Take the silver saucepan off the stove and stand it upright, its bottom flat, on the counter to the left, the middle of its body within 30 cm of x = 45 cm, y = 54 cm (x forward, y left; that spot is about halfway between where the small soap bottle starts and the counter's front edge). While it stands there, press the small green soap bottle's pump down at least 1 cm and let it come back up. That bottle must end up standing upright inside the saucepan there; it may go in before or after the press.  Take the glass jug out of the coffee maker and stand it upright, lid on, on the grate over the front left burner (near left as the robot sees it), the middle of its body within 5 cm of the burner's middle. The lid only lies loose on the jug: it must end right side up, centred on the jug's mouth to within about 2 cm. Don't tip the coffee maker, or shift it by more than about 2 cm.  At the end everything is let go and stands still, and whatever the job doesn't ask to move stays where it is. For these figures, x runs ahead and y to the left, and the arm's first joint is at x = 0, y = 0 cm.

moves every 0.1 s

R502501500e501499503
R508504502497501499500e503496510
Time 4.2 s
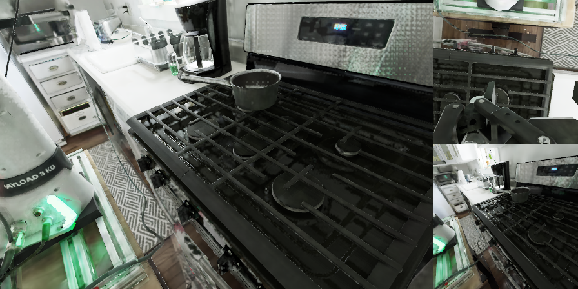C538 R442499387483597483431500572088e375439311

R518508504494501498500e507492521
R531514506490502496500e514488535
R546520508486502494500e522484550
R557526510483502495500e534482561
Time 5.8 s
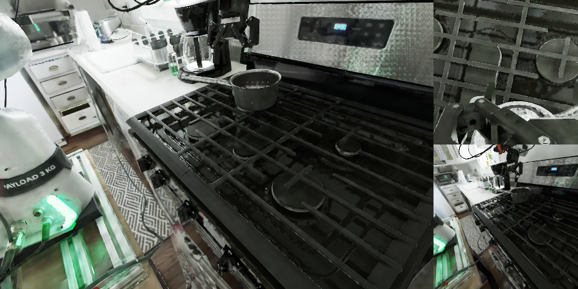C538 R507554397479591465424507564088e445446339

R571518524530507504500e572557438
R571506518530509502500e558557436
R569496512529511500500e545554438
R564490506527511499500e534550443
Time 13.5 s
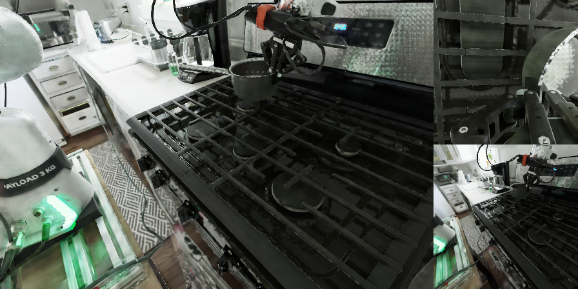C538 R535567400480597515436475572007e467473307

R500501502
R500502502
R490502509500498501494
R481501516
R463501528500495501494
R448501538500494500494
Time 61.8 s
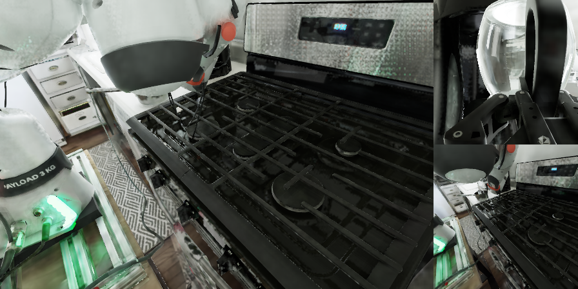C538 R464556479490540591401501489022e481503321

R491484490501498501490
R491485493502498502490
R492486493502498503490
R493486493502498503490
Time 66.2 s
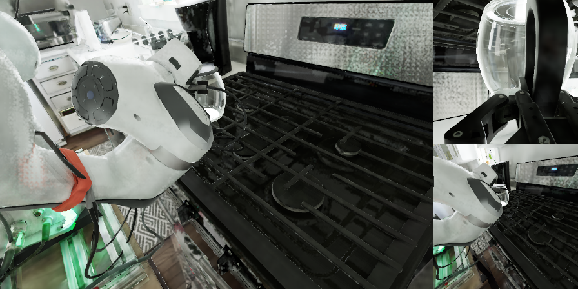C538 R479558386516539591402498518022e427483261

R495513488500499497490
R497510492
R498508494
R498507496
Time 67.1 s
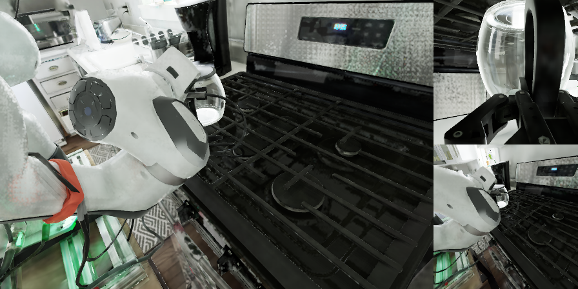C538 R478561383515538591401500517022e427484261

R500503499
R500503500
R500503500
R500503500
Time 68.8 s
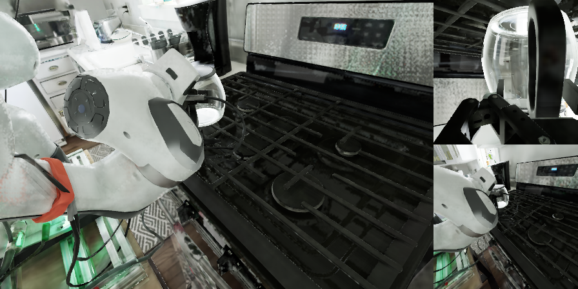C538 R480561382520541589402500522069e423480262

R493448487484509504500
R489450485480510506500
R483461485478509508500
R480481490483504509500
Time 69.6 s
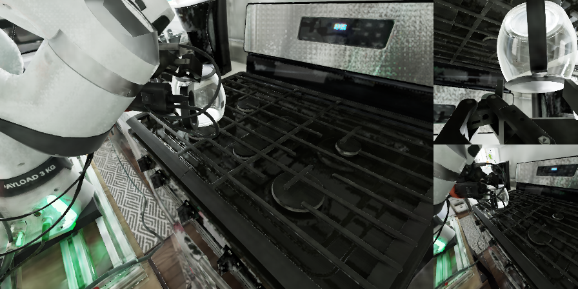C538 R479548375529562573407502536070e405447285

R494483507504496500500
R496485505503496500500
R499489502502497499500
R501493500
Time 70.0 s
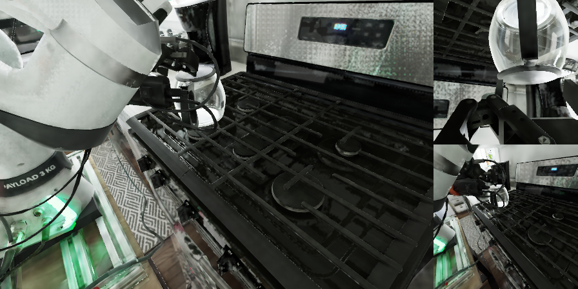C538 R477545378526560575406500533070e405447285

R502496499
R502498499
hold
hold
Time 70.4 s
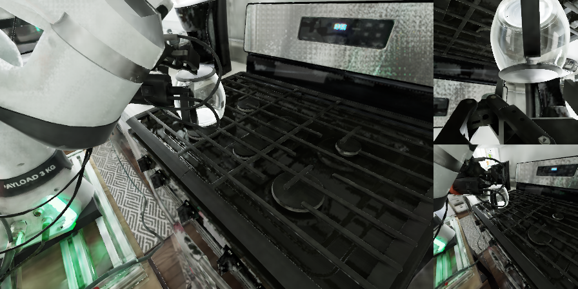C538 R478544377526560576405500533070e405447285

hold
hold
hold
hold
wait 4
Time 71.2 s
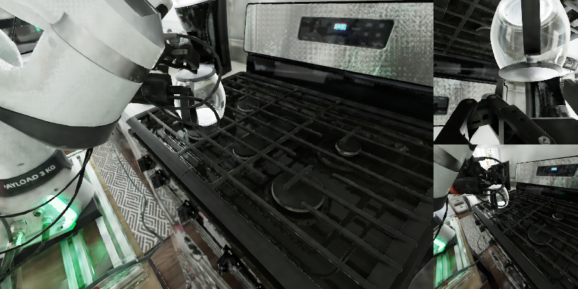C538 R478544377526560576405500533070e405447285

hold
R500502501
R500502501
R500502501
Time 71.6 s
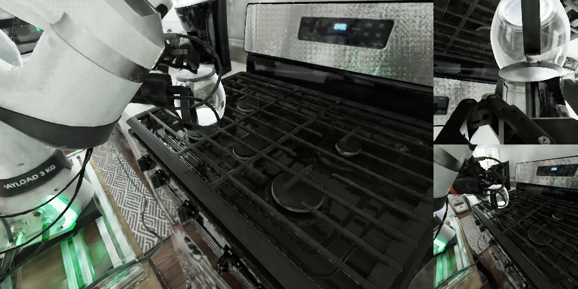C538 R478544377526560576405500533070e405447285

done
